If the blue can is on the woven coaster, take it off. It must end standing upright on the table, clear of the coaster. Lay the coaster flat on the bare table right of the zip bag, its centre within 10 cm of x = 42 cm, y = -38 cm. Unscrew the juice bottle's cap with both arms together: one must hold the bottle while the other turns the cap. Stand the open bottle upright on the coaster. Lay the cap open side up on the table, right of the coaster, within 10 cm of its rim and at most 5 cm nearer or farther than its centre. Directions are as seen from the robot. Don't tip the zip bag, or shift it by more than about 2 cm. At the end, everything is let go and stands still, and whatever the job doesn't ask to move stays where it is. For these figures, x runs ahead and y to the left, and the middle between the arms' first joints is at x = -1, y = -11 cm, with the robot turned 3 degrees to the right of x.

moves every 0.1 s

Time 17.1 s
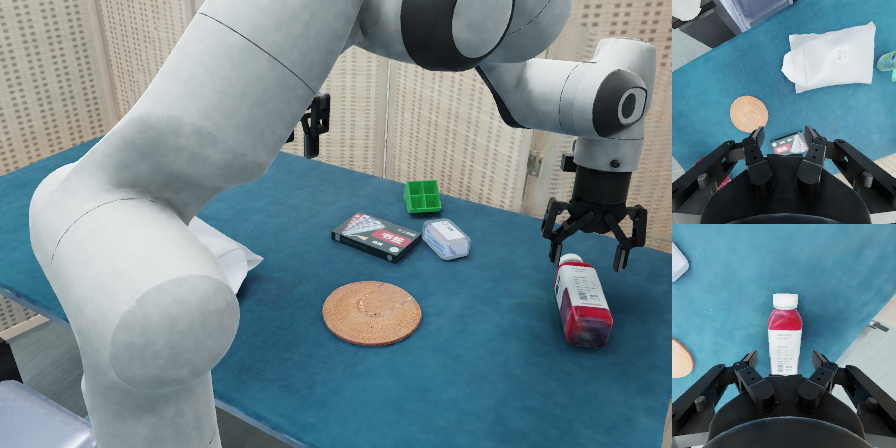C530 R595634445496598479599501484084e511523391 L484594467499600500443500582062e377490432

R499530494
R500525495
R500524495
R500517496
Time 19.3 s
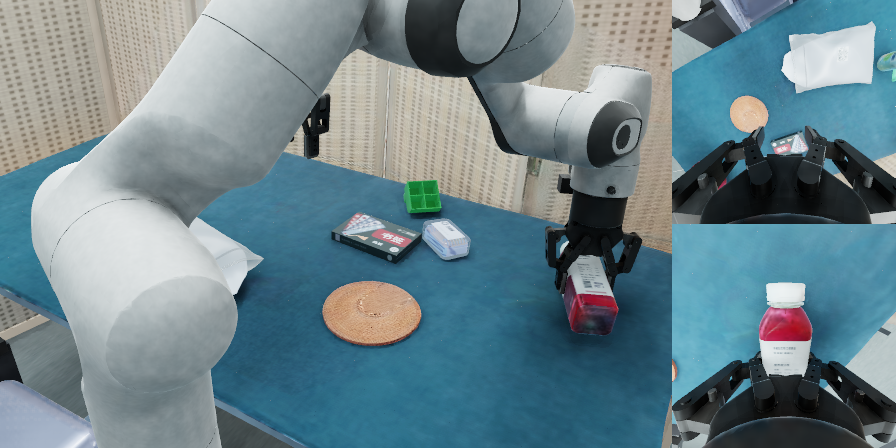C530 R595640442498599484599500486055e511521389 L484594467499600500443500582062e377490432

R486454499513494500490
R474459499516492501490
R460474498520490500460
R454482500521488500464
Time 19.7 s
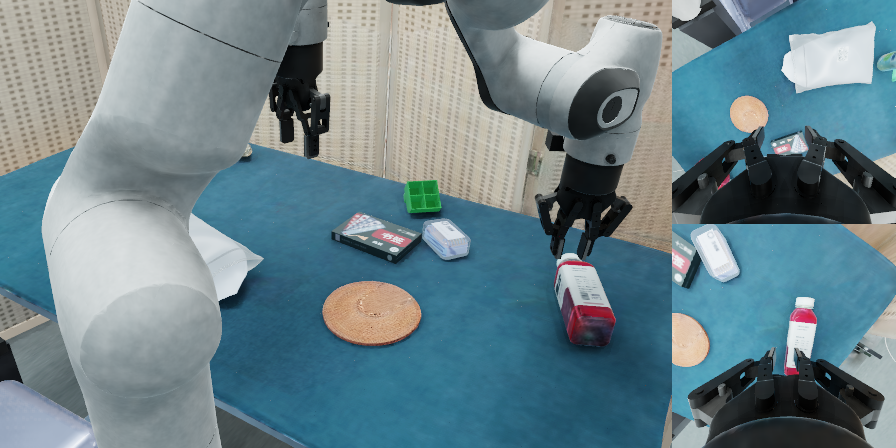C530 R586624442499600503600501497030e502506378 L484594467499600500443500582062e377490432

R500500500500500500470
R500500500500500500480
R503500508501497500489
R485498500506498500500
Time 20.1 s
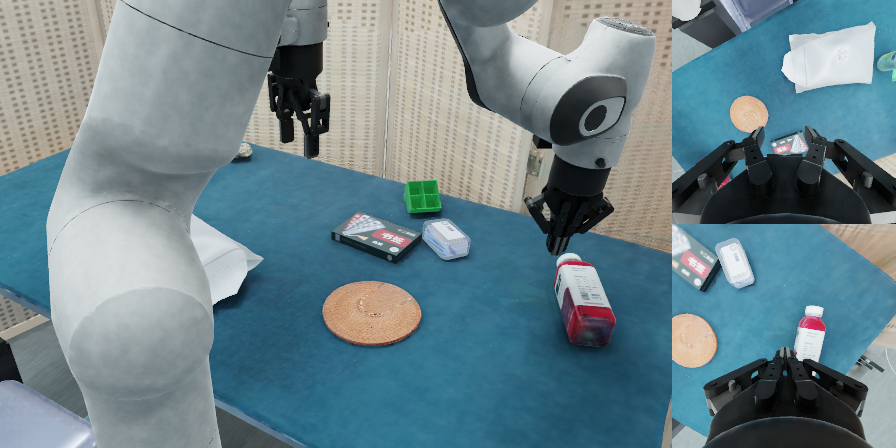C530 R581623443498599511600502503001e500503375 L484594467499600500443500582062e377490432

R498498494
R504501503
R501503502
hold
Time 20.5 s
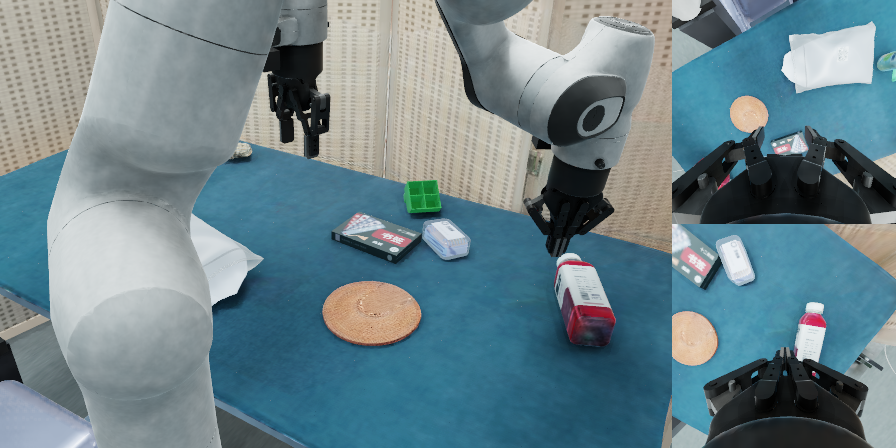C530 R581623443498599512600501502001e499502374 L484594467499600500443500582062e377490432

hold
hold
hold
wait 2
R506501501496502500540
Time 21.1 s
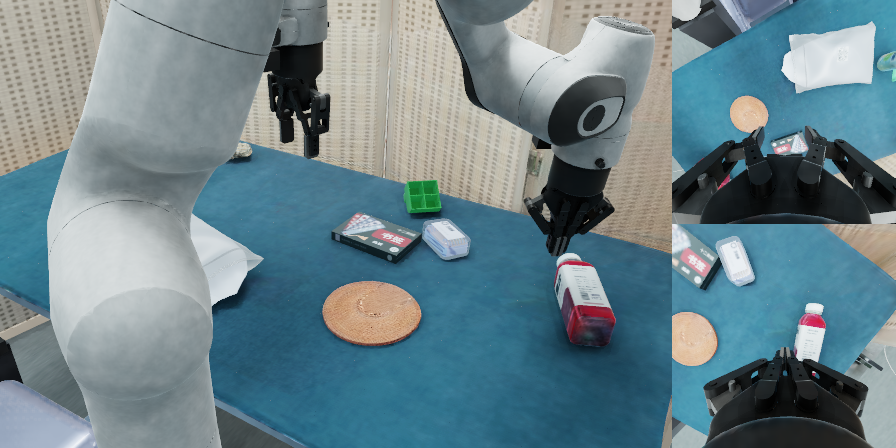C530 R581623443499599511600501502003e500503375 L484594467499600500443500582062e377490432

R513502502492504500540
R521504505486505500540
R525505506484506500540
R526508505484507500540
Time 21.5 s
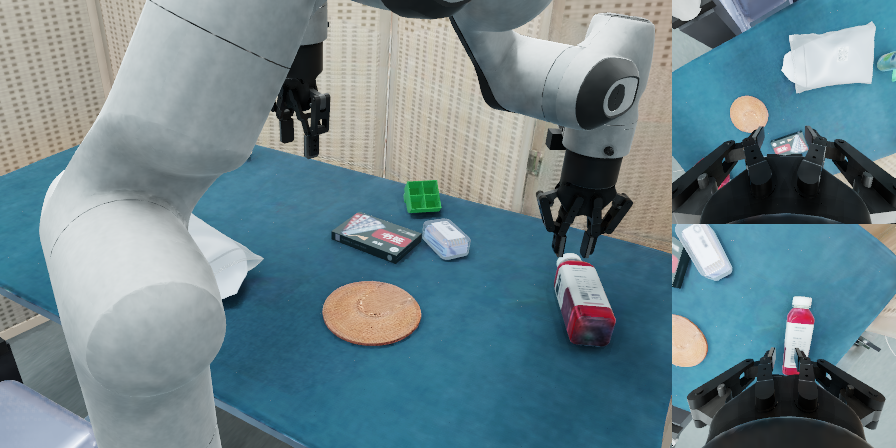C530 R589625444499600493600501494035e505510382 L484594467499600500443500582062e377490432

R525511503485506500540
R518519499489504500540
R511525498493503500536
R503529494497501500528
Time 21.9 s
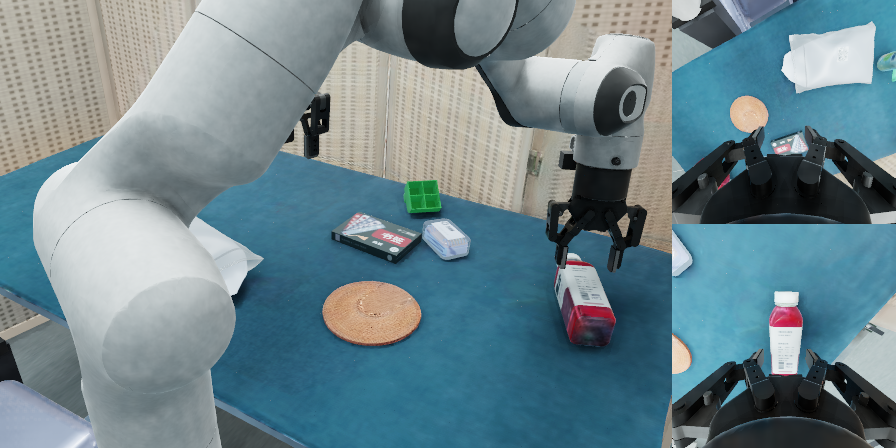C530 R595633444497598480599500488066e511521389 L484594467499600500443500582062e377490432

R501528493499500500519
R500527494500500499510
R500526493
R500519495
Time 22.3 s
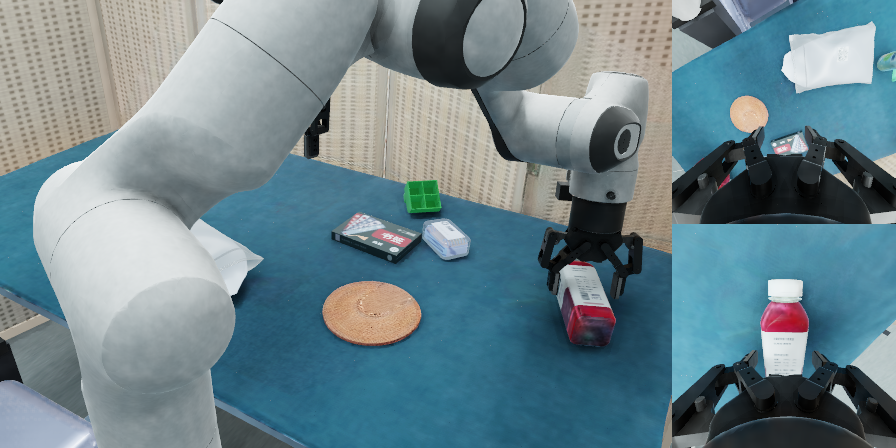C530 R595646441498598479599500488085e514526390 L484594467499600500443500582062e377490432

R500512498
R500503499
hold
hold
hold
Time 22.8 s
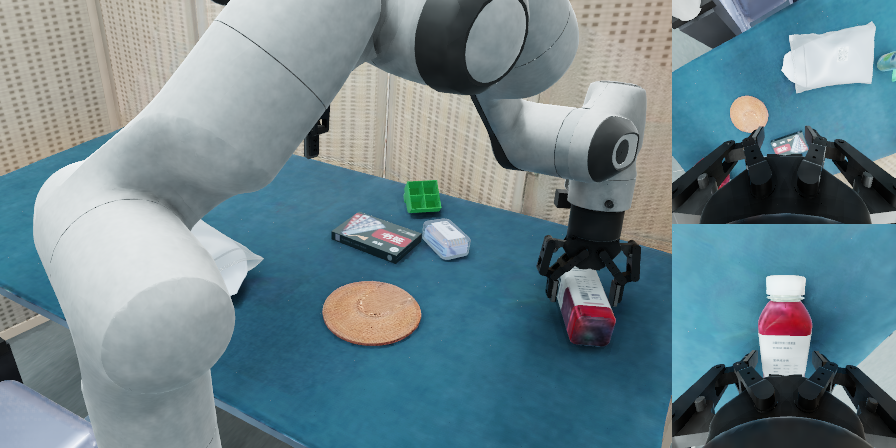C530 R595648441498598479599500488085e514527391 L484594467499600500443500582062e377490432

R500499500500500500460
R500498500500500500460
R500498500500500500460
R500498500500500500460
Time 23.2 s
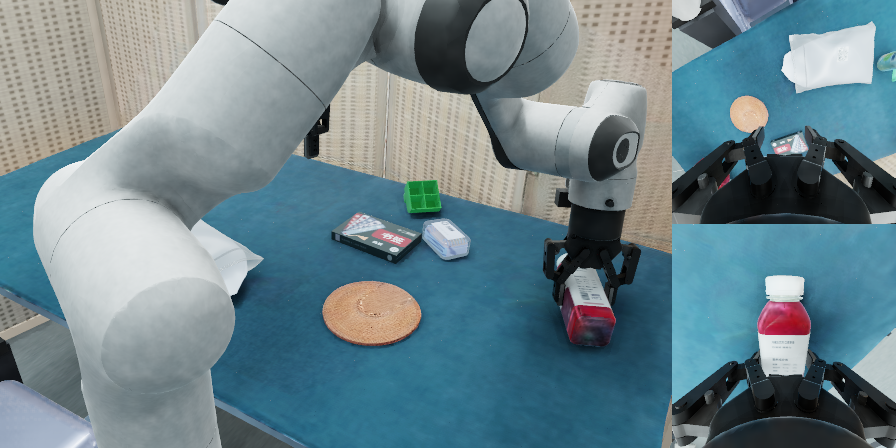C530 R595648441498598479599500488059e514527390 L484594467499600500443500582062e377490432

R499499500500500500460
R500500500500500500460
R500499500500500500460
R500499500500500500460
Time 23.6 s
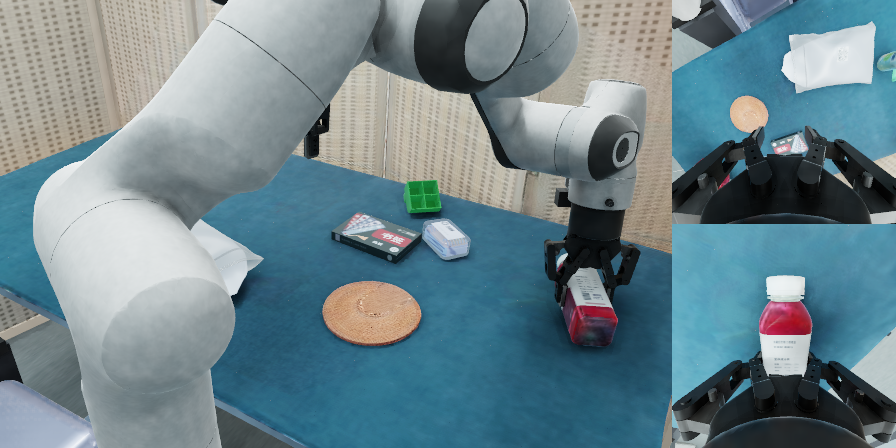C530 R595648441498598479599499488054e514526390 L484594467499600500443500582062e377490432

R500492500501499500490
R499485500502499500490
R499468501505498500490
R499456501507497500490
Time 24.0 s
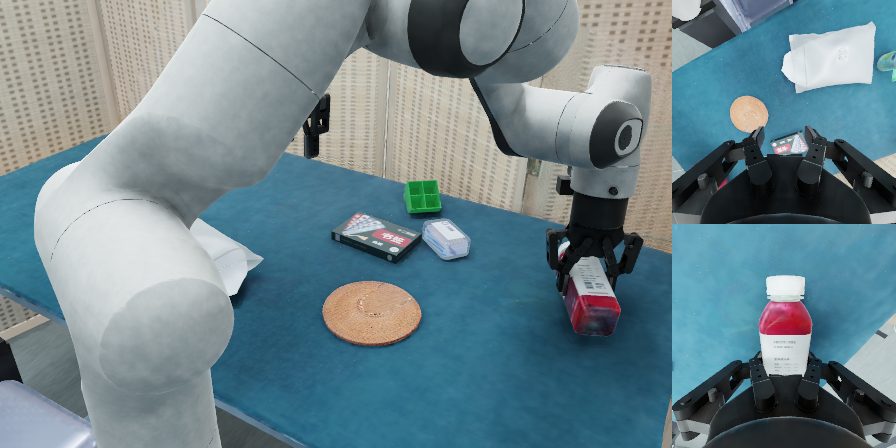C530 R595640441499599483600500490054e511521387 L484594467499600500443500582062e377490432

R487453500513494500490
R475457500517491501490
R460470499520489501490
R454477500521488501490
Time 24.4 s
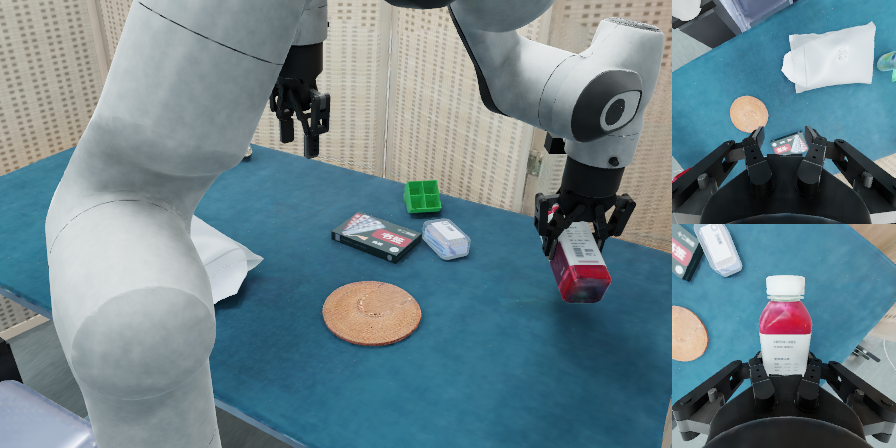C530 R586625441498600503600502502054e503506376 L484594467499600500443500582062e377490432

R452484502522488502490
R453485501522488503490
R457487502522488504490
R458489502522488504490
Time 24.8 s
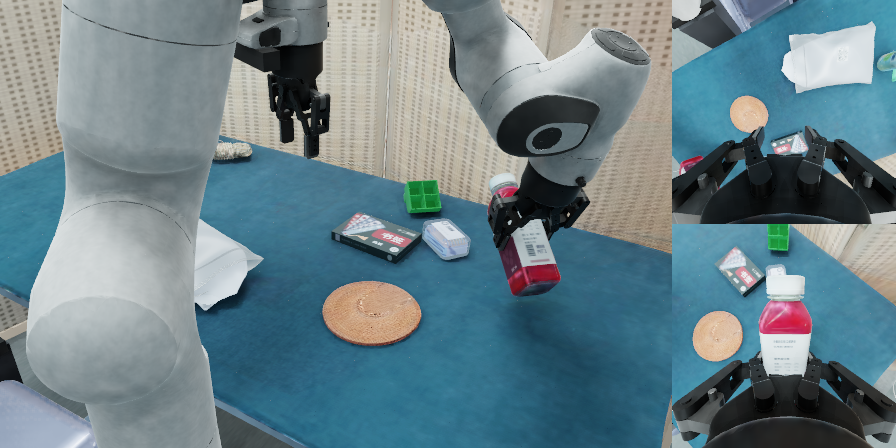C530 R564619442489593536597503522054e491495365 L484594467499600500443500582062e377490432

R459493503522489505490
R460494503522489506490
R462496503521488507490 L506500495500503500500
R462497503521488508490 L512501489500506500500
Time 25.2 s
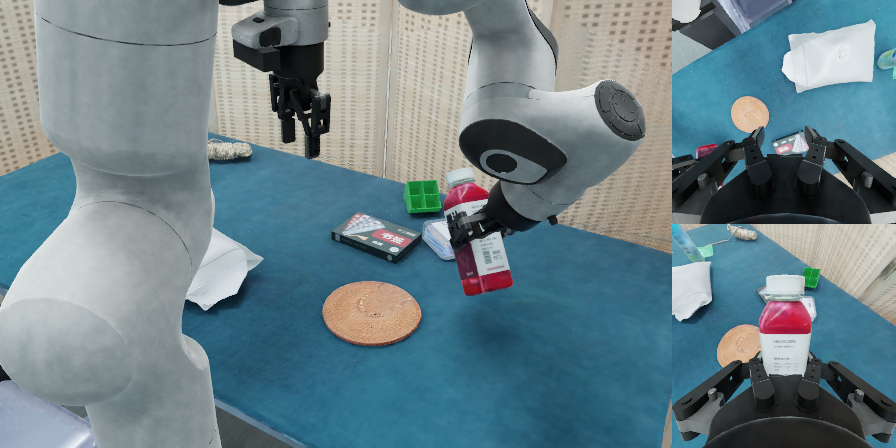C530 R548620442475579555593504537054e490494357 L485593466500600500446500584062e378491433

R458499504523487509490e560539392 L523501480500511500500
R451495506529485511490e567560374 L528502477500514500500
R449487508533484511490e562578370 L531502476500514500500
R453483508533485511490e549590384 L529502477501514500500
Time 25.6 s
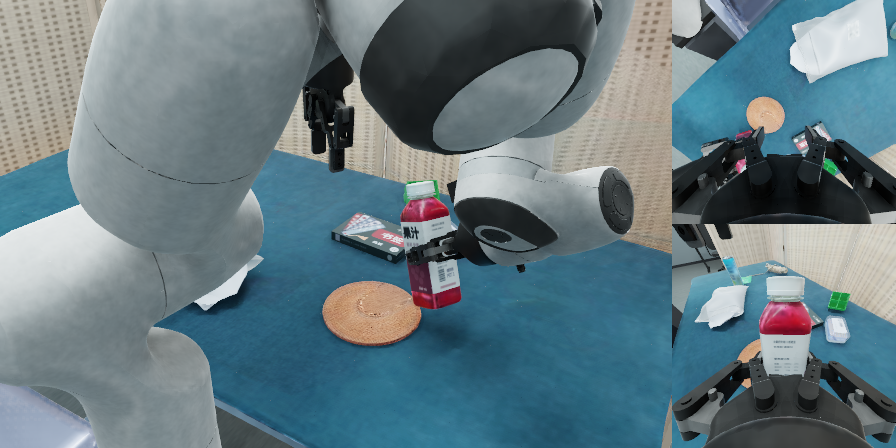C530 R530623442454557568584506553054e508511328 L496594455500600499464501593062e384494435

R456492505528486512490e536594414 L529501477501514500500
R456503503522486513490e527591444 L529501476501514500500
R469511502515490510490 L529501478500514500500
R482513500511493507490 L527502479500513500500
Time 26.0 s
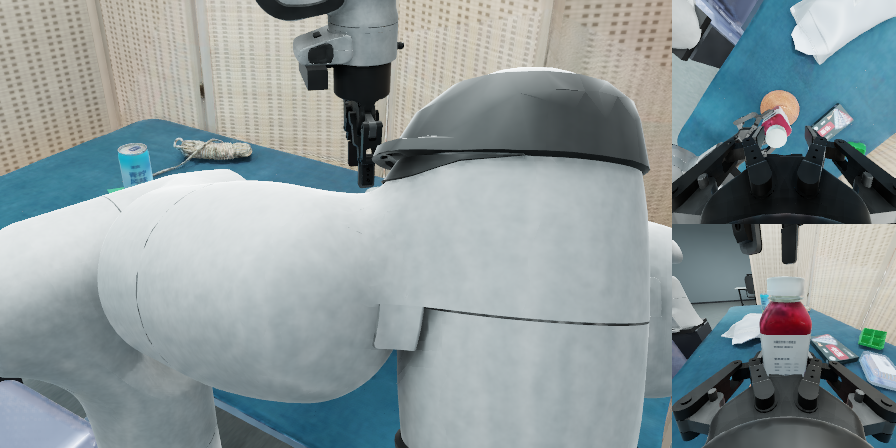C530 R512626443435527571574502568055e519544305 L508595445500600500485500599062e392498437

R492510500507495504490e505543489 L519501486500509501500
R497507502504497503490e502539489 L512500491501505501500
R504501502 L506500498
R504496499 L502501500
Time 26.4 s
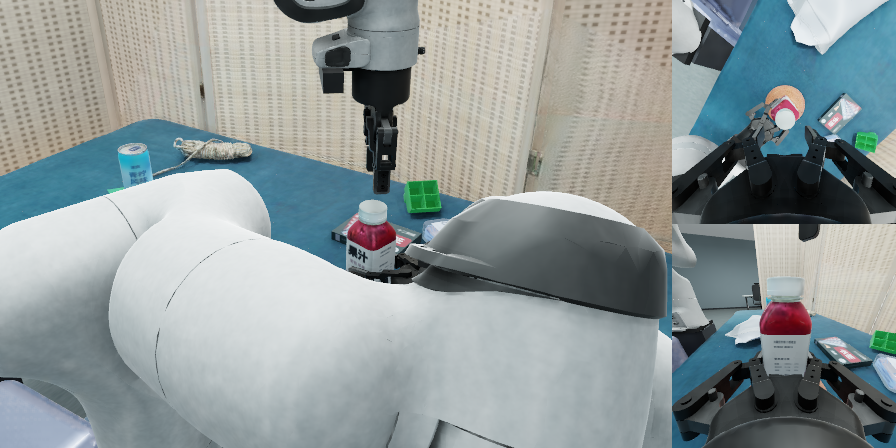C530 R510630443431521569571501570055e520556302 L513595441500600500492500600062e396501438

R504494500
R503495501
R503495501
R503495501
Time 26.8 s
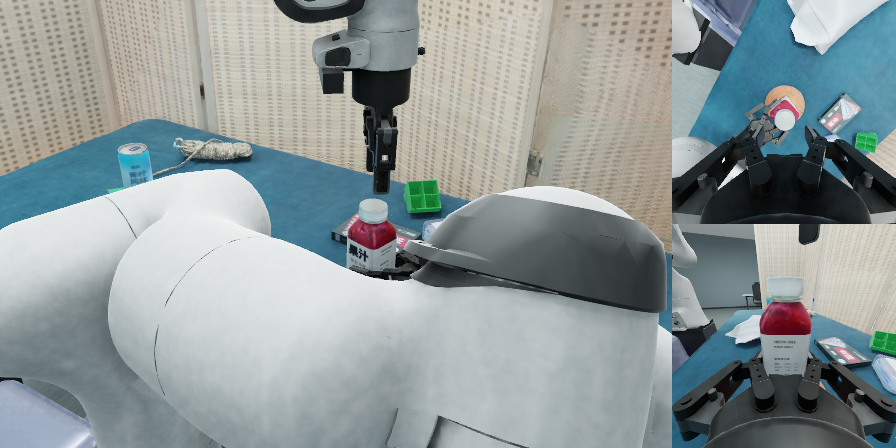C530 R510630443431522569571501571055e520556302 L512595442500600500492500600062e396501438

R503496500
R502498499
hold
hold
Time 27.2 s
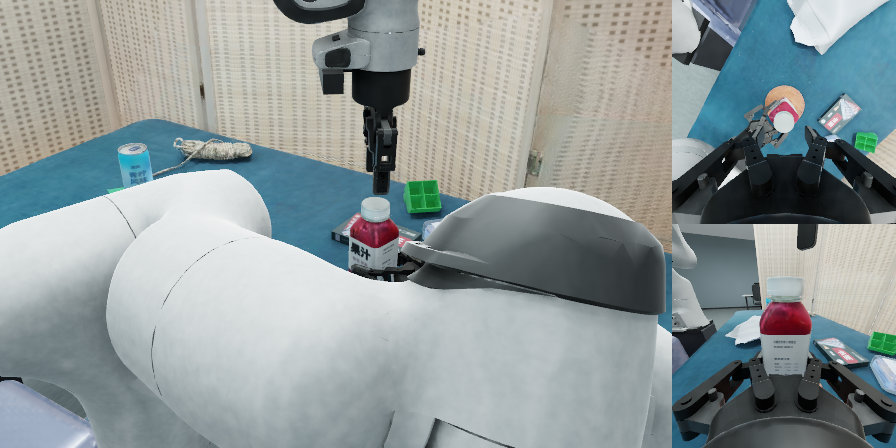C530 R511629443431521569571501570055e520556302 L512595442500600500492500600062e397501438

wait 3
R500501501 L500506500
R500503501 L499512499
R500505500e497520492 L498519499
R500506500e495525490 L498520500
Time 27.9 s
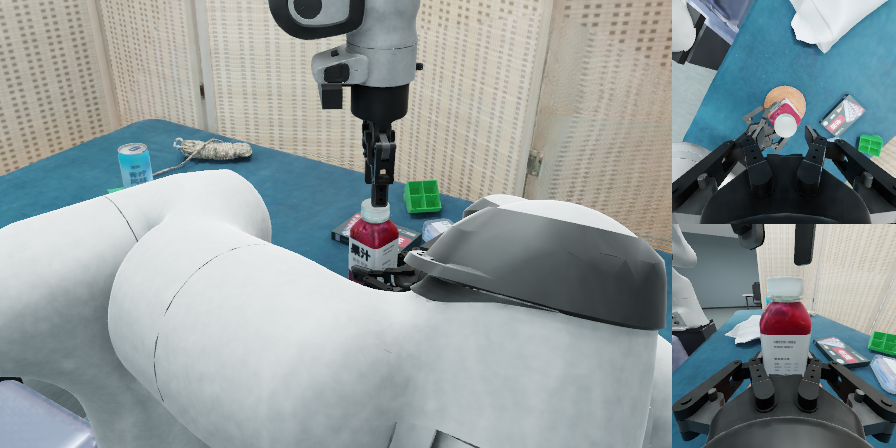C530 R511630443431521569571501571055e520558301 L512601441499600500492500600062e398502438

R500505499 L499519500
R500505498 L500517500
R500504499e496514495 L501513500
R499504501e495519494 L501509500
